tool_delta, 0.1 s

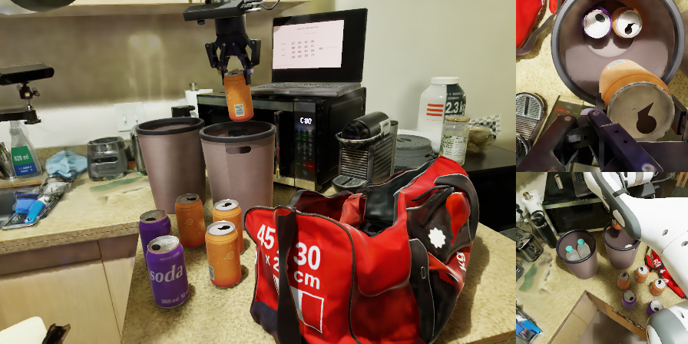R -57 70 882, 4 100 6, -91 1 42, 58. Camera 438, -2 33 94, 100 5 0

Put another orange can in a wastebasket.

R491495499501501496481
